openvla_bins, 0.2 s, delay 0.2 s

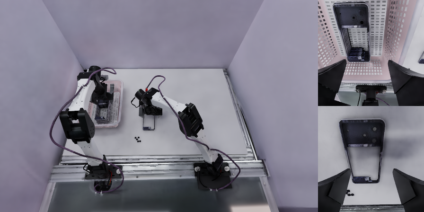R -51 64 1033, 1 30 95, 100 -2 0, 91. L -333 -25 964, -2 29 96, 100 -4 4, 91. Camera 961, 1 -52 -85

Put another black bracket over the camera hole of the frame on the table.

171 138 120 128 130 131 255 164 153 114 127 154 169 51
